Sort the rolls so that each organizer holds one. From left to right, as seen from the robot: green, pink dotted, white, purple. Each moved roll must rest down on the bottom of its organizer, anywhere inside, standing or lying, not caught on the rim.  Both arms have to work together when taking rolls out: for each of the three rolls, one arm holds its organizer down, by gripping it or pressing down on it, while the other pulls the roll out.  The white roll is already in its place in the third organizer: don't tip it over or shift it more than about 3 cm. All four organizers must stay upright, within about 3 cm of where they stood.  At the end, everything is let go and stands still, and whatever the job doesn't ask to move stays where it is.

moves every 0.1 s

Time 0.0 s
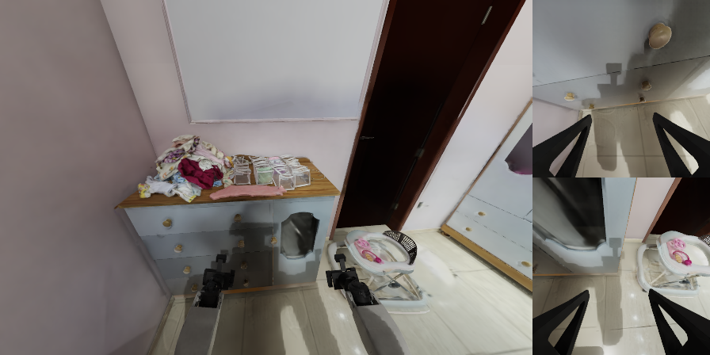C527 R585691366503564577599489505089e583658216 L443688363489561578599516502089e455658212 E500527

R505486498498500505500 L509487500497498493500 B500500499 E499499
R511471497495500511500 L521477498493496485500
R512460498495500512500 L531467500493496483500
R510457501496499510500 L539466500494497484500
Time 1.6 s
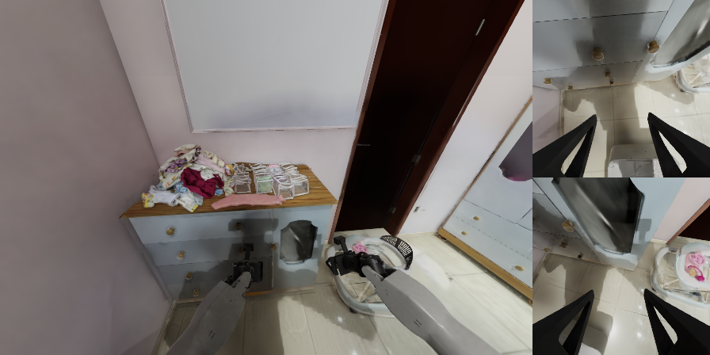C527 R576667366476576560594504533075e634634235 L480668356502582557600499497074e425649235 E500527

R512478499494490492500e552414530 L514479493496503502500
R511469502494489492500e542418532 L516473492499505501494
R511472506497493495500e527432524 L513480493496503502494
R505462509498492496500e519438525 L518474490498505500500
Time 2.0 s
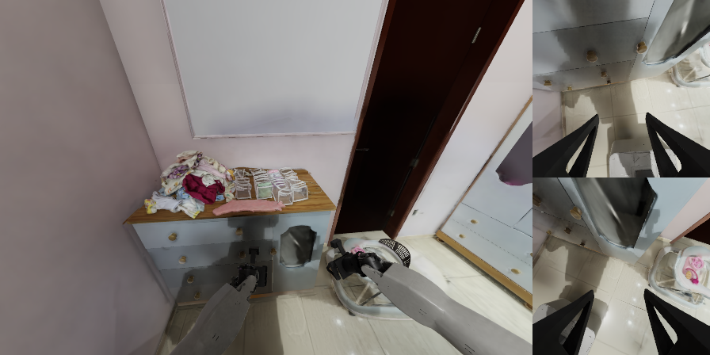C527 R575667364474582551590500544075e645615244 L484665354504583555600500493068e423643235 E500527

R504467510499495497500 L512480493497503500500
R504475509 L507486496496501502500
R498470507500495498495 L514480493497504501500
R494480500498495499495e504456514 L514482492497503501500
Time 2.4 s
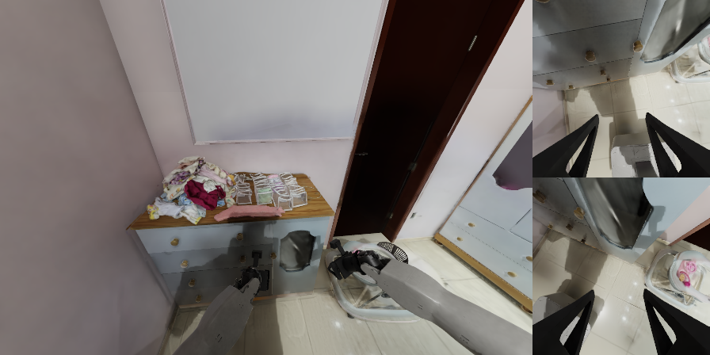C527 R578677359473584547586499550072e650616243 L490676346505585552599501490068e426649230 E500527

R492467504497493498500e506449521 L520472490498506500500
R500465512500495498500 L513479494497503501500
R504454517501494496500 L519473491498506500495
R501469510501496497500 L513479493497503501495
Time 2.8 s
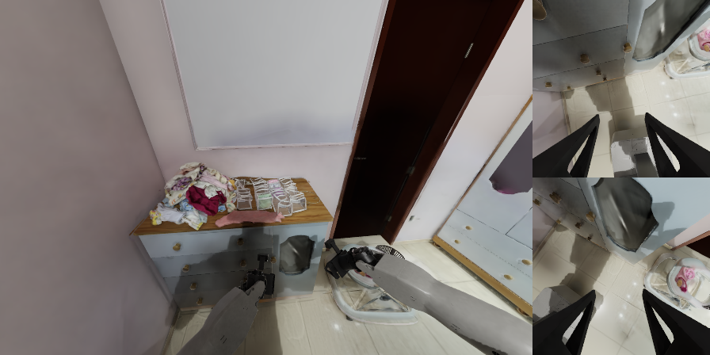C527 R575674364472585543582498558070e650609252 L495675347507586550599501485064e426646235 E500527

R493469503497493498500e502454518 L518473490498505500500
R494477502498495499500e501456516 L513479493497503501500
R494464508498492497495e500452522 L519474490498506500500
R498462515501495498495 L514479493496503501500
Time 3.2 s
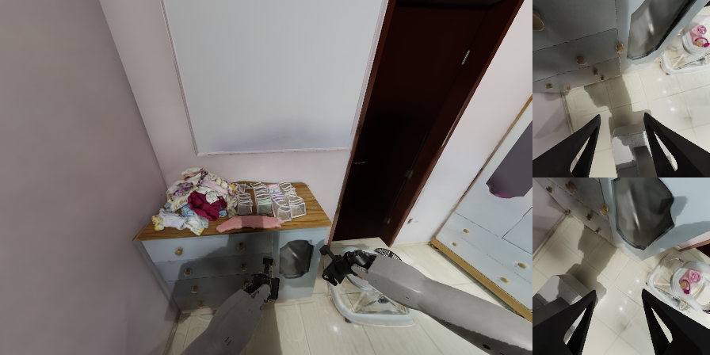C527 R572681357469588535575500566067e651607253 L501679340509588547598501480063e427647233 E500527

R497456517500494497500 L519472491498505499500
R496472510499495498500 L513479493497503502500
R489471505497492498500e495457521 L519473490498506500494
R490476506499494499500e494460517 L514479492496503502494
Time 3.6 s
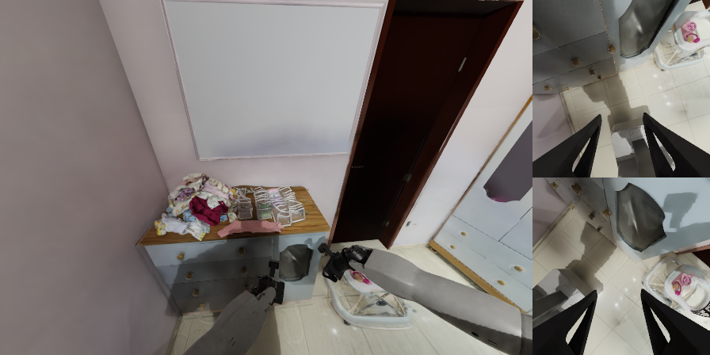C526 R573683359470591530570500571065e651604259 L508681339512589544597500474058e428646237 E500527

R488464510498492498500e493455523 L517472491498505500500
R493465517501495498500 L512479494497502502500
R489459518500493498495 L518473491498505500500
R490472511500495499495 L514479492496503502500
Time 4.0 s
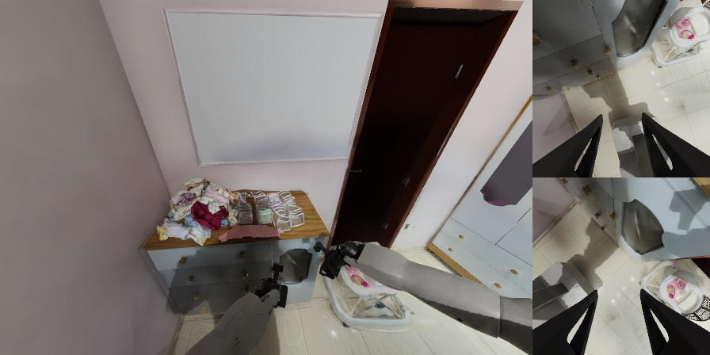C527 R569685367470592526563499577062e647603270 L510686341513590542595500470057e426647243 E500527

R487470507498493498500 L520472489497506500500
R491477506499495498500e491462517 L514478493497503502500
R489471509499492497500e489457522 L518471491498505500494
R492471515501495498500 L512479492497502502494
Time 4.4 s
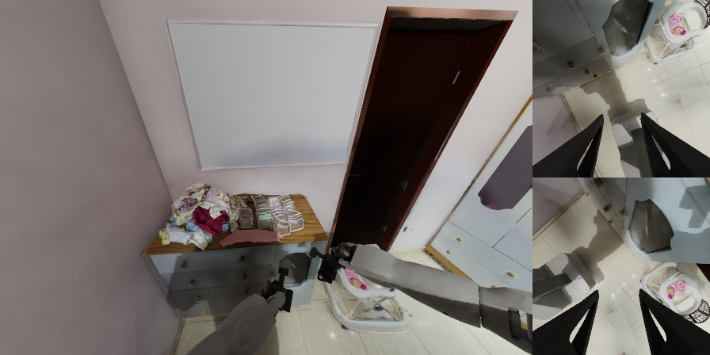C527 R564693363471594518555501584060e643603273 L514689335514591538594500467052e426648241 E500527

R489465518501493498500 L519473488497505500500
R491475511501495499500 L515479491497503502500
R487474508500492497500 L516478491498509502500
R485470511500489495500 L516476491499515501500
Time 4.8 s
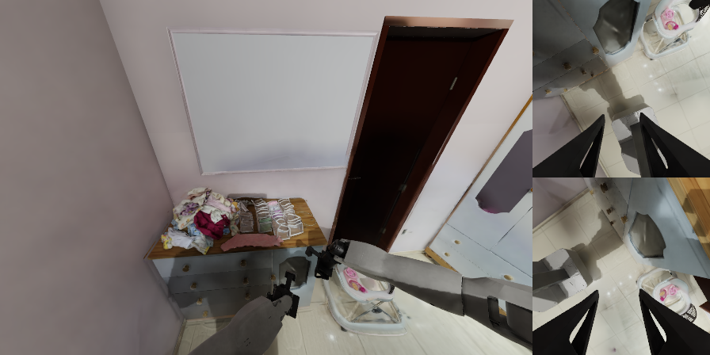C527 R559698363473595515547500588060e636605276 L518695328517593534591499458050e423650245 E500527

R482467514499487495494 L517473491500521500500e463455555
R480461522501488495494 L509471497503522500500e462450558
R481462523502488495495 L509471495503524500496e464445560
R480465520501487495500 L513470490502527500500e467440562
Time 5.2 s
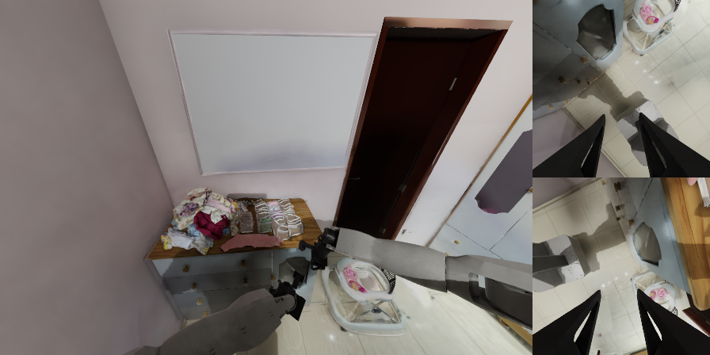C527 R553688367478597509530499595054e631597285 L523689326524592531580499440048e414639259 E500527

R480468519501487495500 L517468486501529499500e472436563
R479468520501487495500 L517466486502531500500e476431565
R478468521501487495495 L517464485502533500500e480427566
R477467521501487495495e475489520 L517462484502535500500e484423565
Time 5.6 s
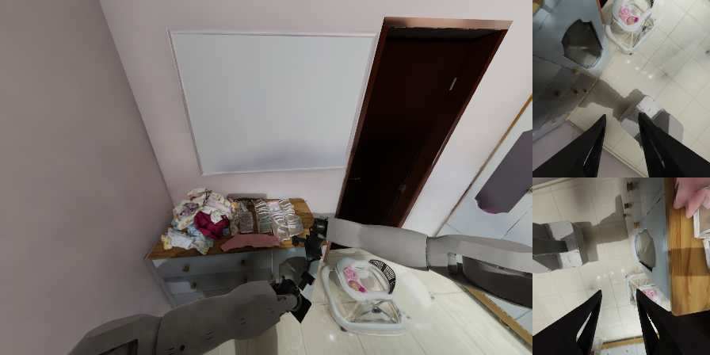C527 R548679372484599503512499599050e624590294 L528682322532591525566498424046e409627272 E500527

R477466521501487495495e475493518 L518461482502537500495e489420565
R477470518500488495500 L518460481502539500495e493418564
R479477513499487494500 L519458480502540500500e497416562
R478473517500487495500e472491517 L519457479502542501500e502416560
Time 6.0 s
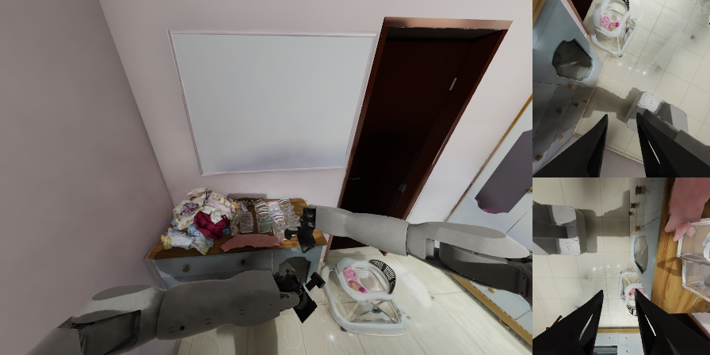C527 R541671377492600498493501600047e615587301 L534675319539590518546498411041e408614284 E500527

R483476515501492498500e482497509 L513465482502535501500e503429549
R490487509 L509472486502527502500e503442538
R498498501 L504480490501520502500e503456527
L503486494501513502500e503471517
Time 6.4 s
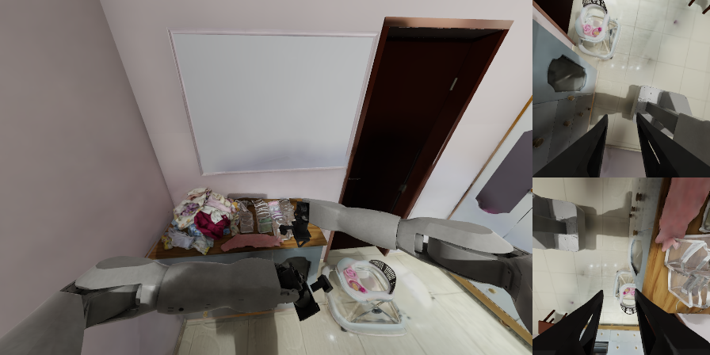C527 R536666380493600499488501599047e611586303 L535669315541591509524499403041e407601293 E500527

R501498501 L503491499502505501500
R501496502 L502498498
R500496502 L501503494
R499497502 L500504494
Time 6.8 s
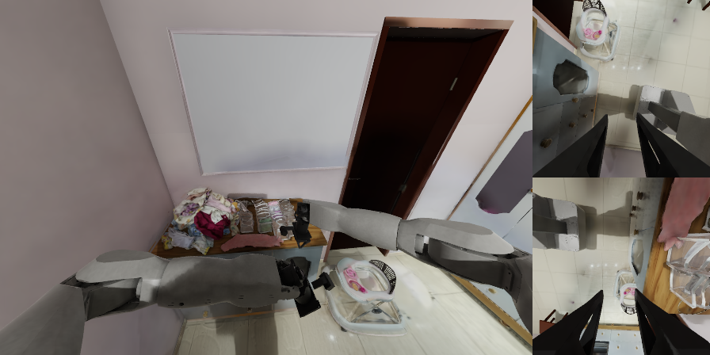C527 R537667379493600498488501599047e611586303 L536667316542590510522501402041e407598294 E500527

R499497501 L501503495
R499498501 L501503495
R499498500 L501502496
R499498500 L501501498
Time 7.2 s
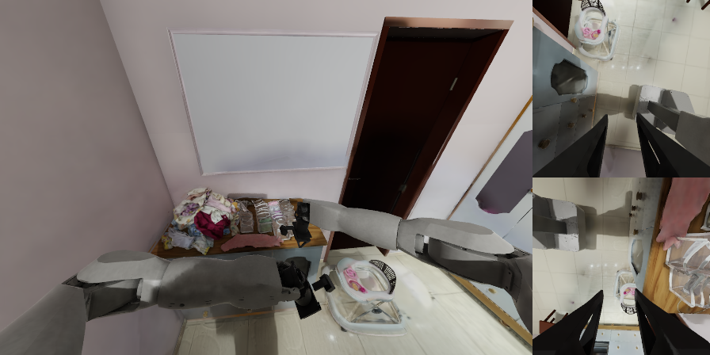C527 R537667380493600498488501599047e611586303 L536667315541591510521501402041e408599295 E500527

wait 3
B505500501
B510500501
B515500502
B518499502
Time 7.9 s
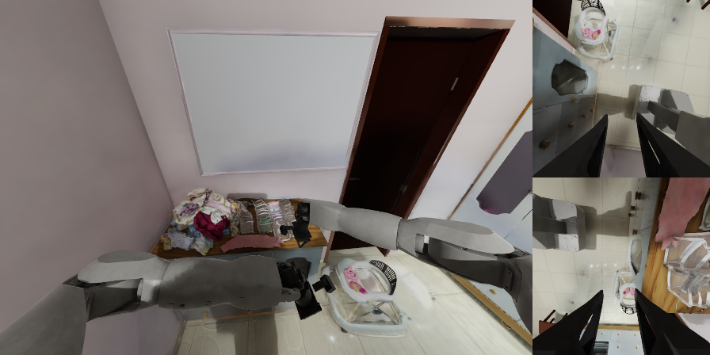C528 R538662380493600499489501599047e612581302 L537663315542591509520501402041e408594297 E500527

B519499502
B519499503
B519499503
B519498503
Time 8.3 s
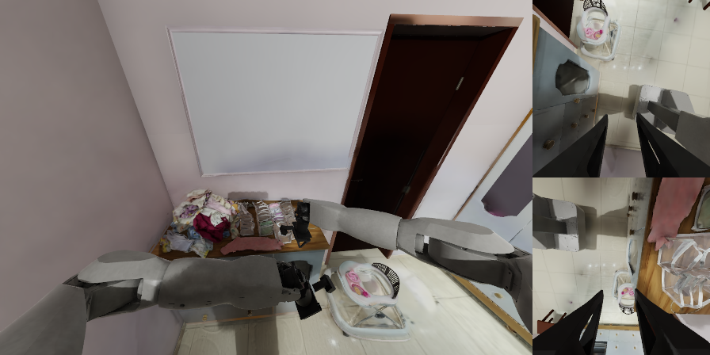C527 R541663383493600498487501599047e616583306 L541664318541591510522501402041e413596296 E500527

B519498503
B520498502
B520498502
B520498503
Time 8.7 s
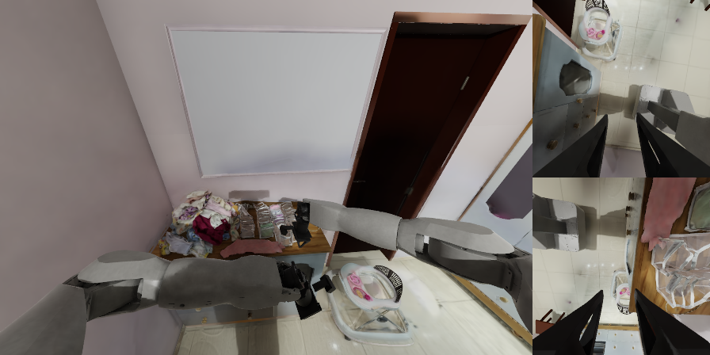C527 R538664382493600498488501599047e612584305 L537665318541591509521501402041e409597297 E500527

B520498503
B519497503
B519497503
B519497502
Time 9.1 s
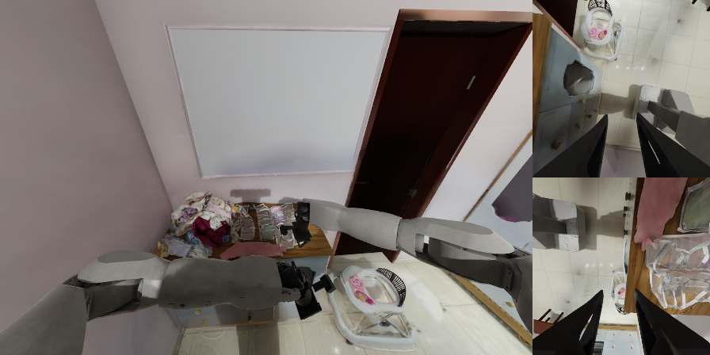C527 R544662385493600498487501599047e619581309 L544663320541591510522501402041e416594299 E500527

B519498502
B519498503
B520498503
B520498503
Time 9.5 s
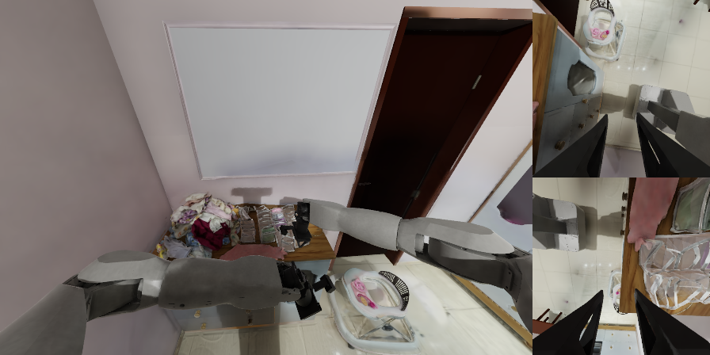C527 R540663381493600499488501599047e614582303 L539664316541591509521501402041e411595296 E500527

B520497503
B520497502
B519497502
B519498503
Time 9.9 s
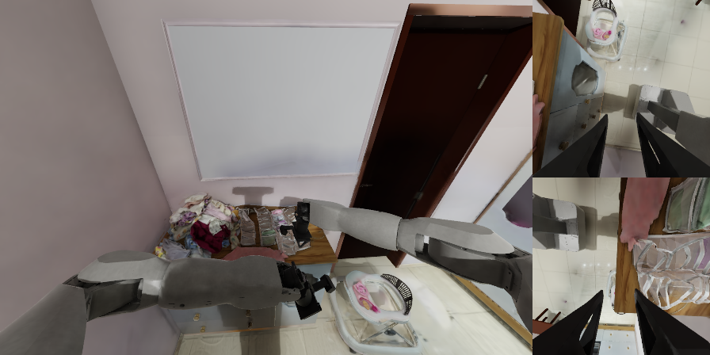C526 R541659383493600498487501599047e616579307 L541660319541591510522501402041e412591297 E500527

B519498503
B519498503
B519498503
B519498503
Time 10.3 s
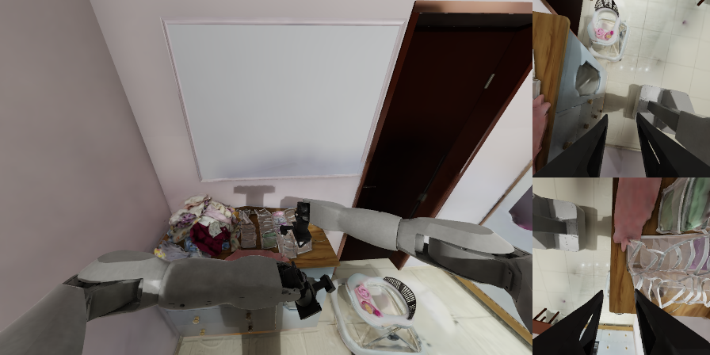C527 R539664384493600498488501599047e614584307 L539665319541591510521501402041e411597298 E500527

B520497502
B520497502
B520497503
B520498503
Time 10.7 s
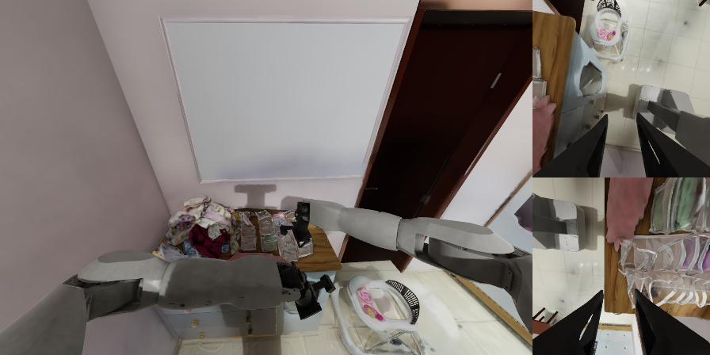C527 R539663382493600498488501599047e614582305 L539664317541591510521501402041e410595297 E500527

B519498503
B519498503
B519498503
B519498502
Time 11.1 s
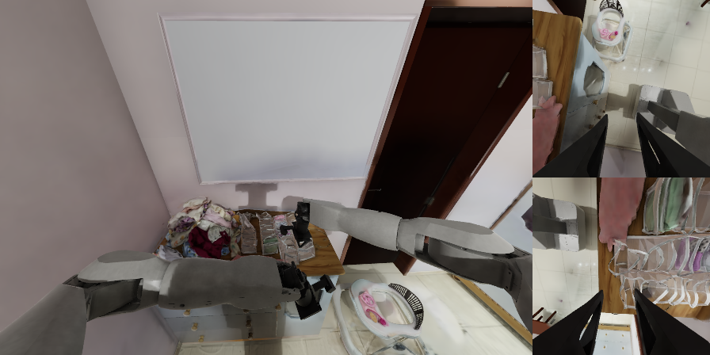C527 R537664381493600499488501599047e611583304 L536665316541591509521501402041e408596296 E500527

B519498502
B519498503
B520498503
B520498503
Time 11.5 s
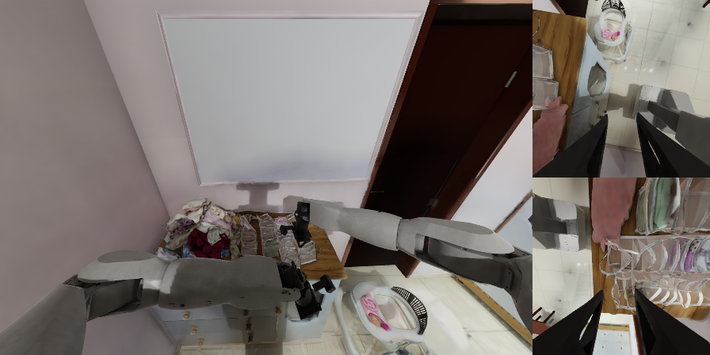C527 R536663384493600499489501599047e610582306 L535664319541591509520501402041e406595300 E500527

B520498503
B520498502
B519498502
B519498503
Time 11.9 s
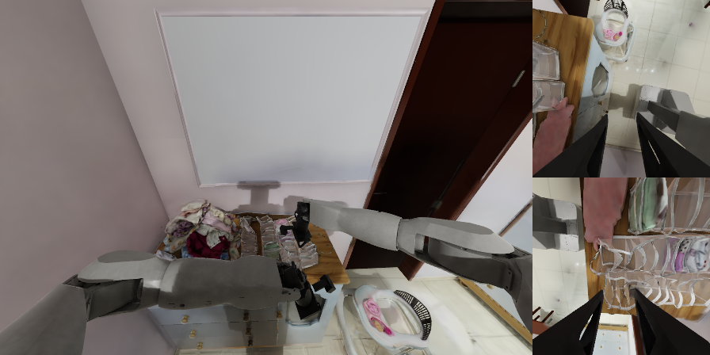C527 R541663385493600499488501599047e615583308 L540665320541591509521501402041e412596299 E500527

B519498503
B519498503
B519498502
B519498502
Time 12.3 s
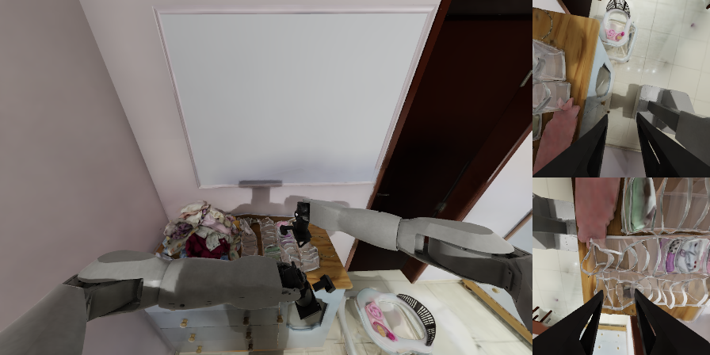C527 R539662388493600498487501599047e614582311 L539663323541591510522501402041e410594301 E500527

B519498503
B520498503
B520498503
B520498503
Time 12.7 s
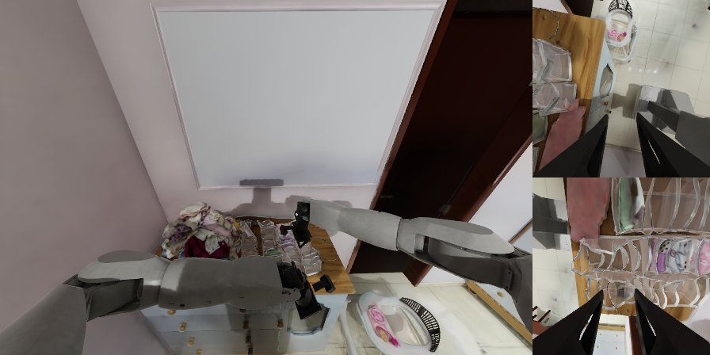C527 R538662382493600498488501599047e613582306 L538664318541591510521501402041e409595297 E500527

B520498503
B519498502
B519498502
B519498503
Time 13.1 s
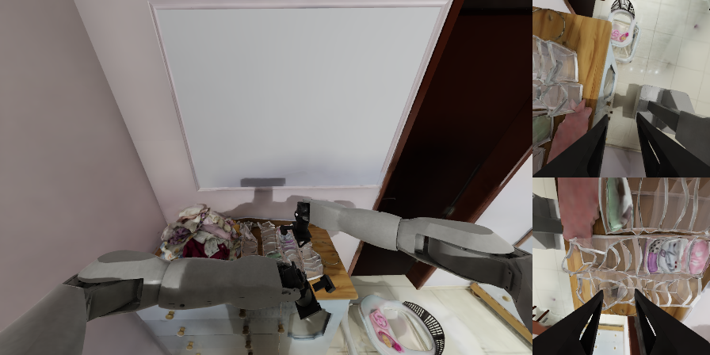C527 R539663382493600498488501599047e614582305 L539664317541591510522501402041e410595296 E500527

B519499503
B519499503
B520499503
B520499502
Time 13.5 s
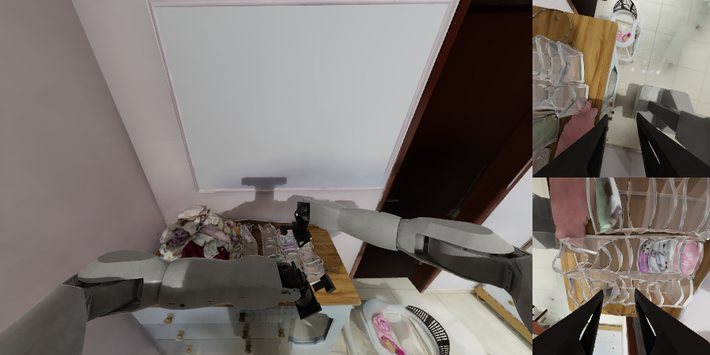C527 R541662382493600498488501599047e615581305 L540663317541591510521501402041e412594296 E500527

B520499502
B520499503
B519499503
B519499503
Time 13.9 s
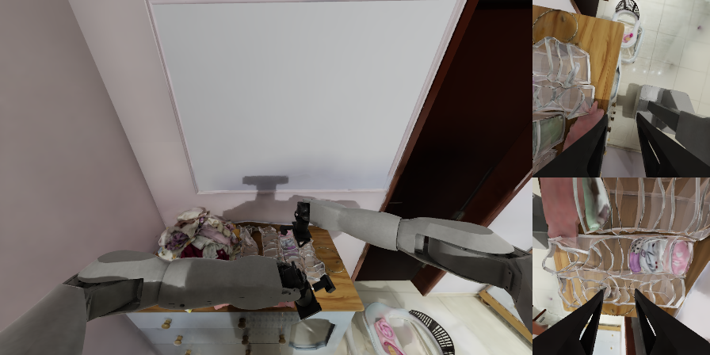C527 R540660382493600499488501599047e614580305 L539661317541591509521501402041e411593297 E500527

B519500503
B519500502
B520500502
B520500502
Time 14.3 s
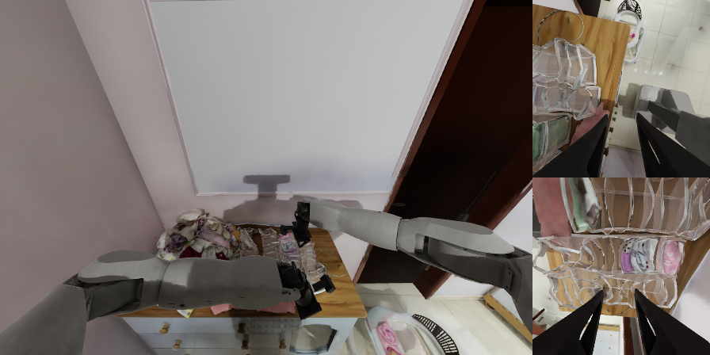C527 R540664386493600499490501599047e613583307 L538665321542591509519501402041e410596303 E500527

B520500503
B520500503
B519500503
B519501503
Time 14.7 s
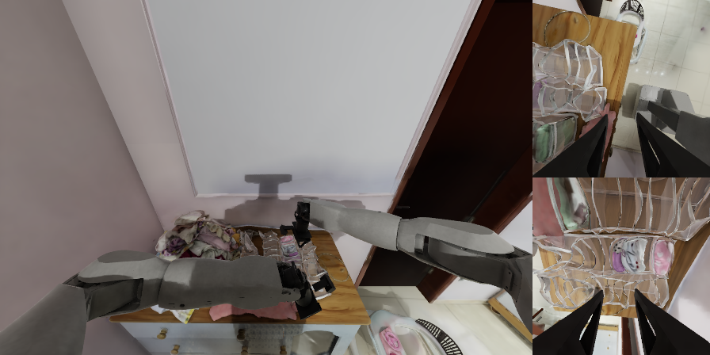C527 R539662382493600499488501599047e614582305 L539663317541591509521501402041e410595297 E500527

B519501503
B520501503
B520500502
B520500502
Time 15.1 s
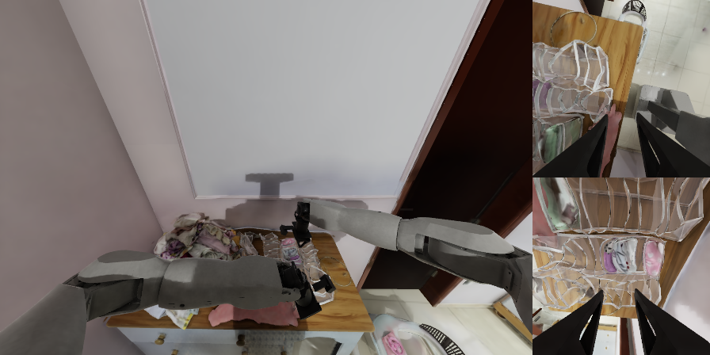C527 R538663383493600499489501599047e612583305 L537664318541591509521501402041e409596298 E500527

B520500502
B520501503
B519501503
B519501503
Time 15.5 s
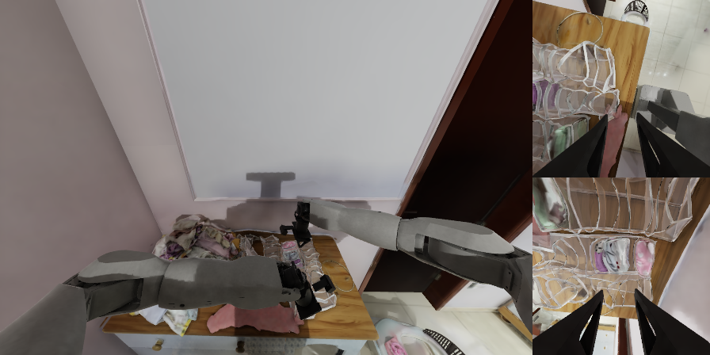C526 R537661385493600499488501599047e611580308 L536662320541591509521501402041e408593299 E500527

B519500503
B520500503
B520500503
B520500502
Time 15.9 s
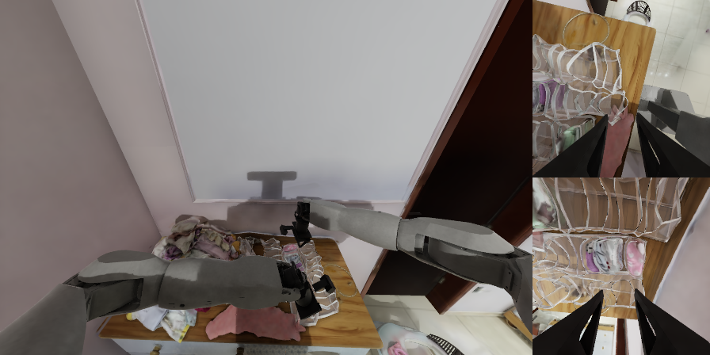C527 R540662383493600498487501599047e615581306 L540663318541591510522501402041e411594296 E500527

B520501502
B520501503
B519501503
B515501502
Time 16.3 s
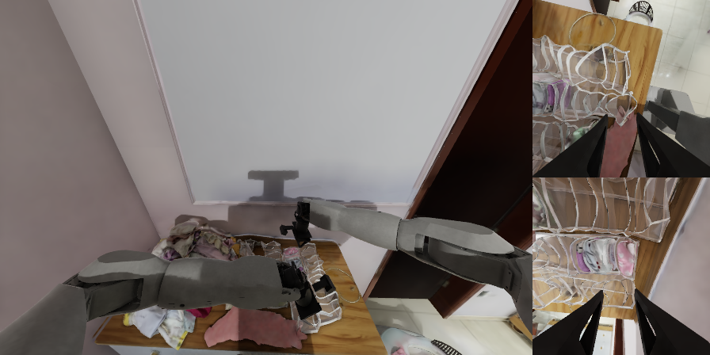C527 R539664383493600499488501599047e613583306 L538665318541591509521501402041e410596298 E500527

B509501501
B505501500
hold
hold
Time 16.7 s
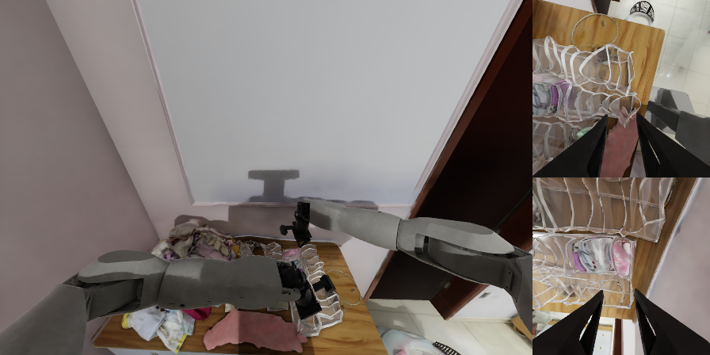C527 R537661378493600499489501599047e611581301 L536662314541591509521501402041e408593294 E500527

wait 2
R495508503500503499500 L501509492500507500500
R491515506500506499500 L502519485500513500500
R488520508500508500500 L502524484500514500500
R483523503499507500500e479526499 L505520489500514499500e507504502
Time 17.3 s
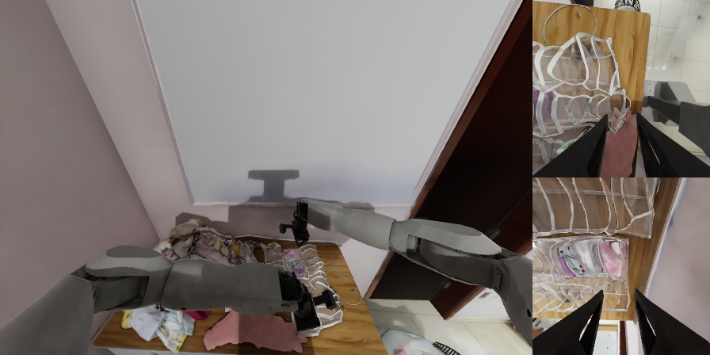C527 R536665383494600501498499600047e607584302 L536671307542591501503499400041e409592295 E500527

R486521498499504500500e483525497 L505520495501508499500e505516494
R492520494 L503522497
R498515494 L500520492
R500507498 L500514495e501519489
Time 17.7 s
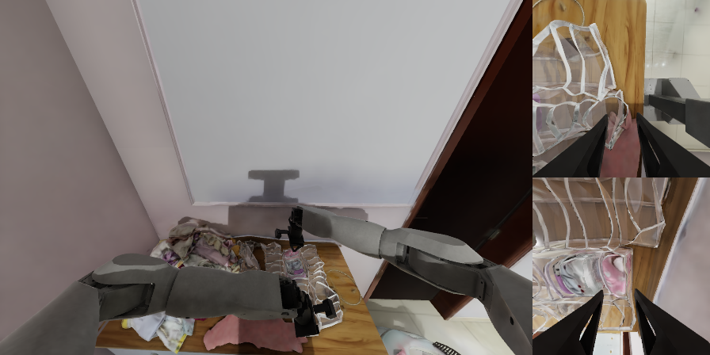C527 R532672381493600499500501600047e603590301 L537678306542591500499500400041e411597293 E500527

R501504499 L502510500e501521487
R500503499 L500512499
R500503498 L496516493497500502500
R500503498 L499510497
